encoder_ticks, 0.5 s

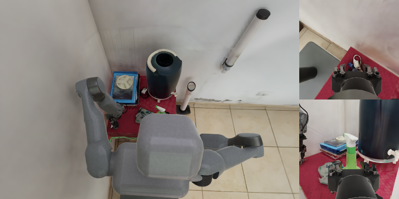R joints -13 26 -84 113 48 26 29, 407 -66 128, 71 63 -30, 66 -75 0, 66. L joints -44 -73 145 -100 73 -27 -1, 321 329 18, -17 26 -95, 83 56 0, 60. Camera -43 2 1305, 44 3 -90, 5 -100 0
1905,2345,1098,3336,2597,2346,2377,66,1542,1219,3703,906,2882,1740,2037,60

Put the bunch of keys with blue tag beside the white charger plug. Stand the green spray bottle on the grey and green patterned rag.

1908,2367,1105,3320,2610,2339,2377,65,1547,1228,3696,910,2890,1733,2041,60
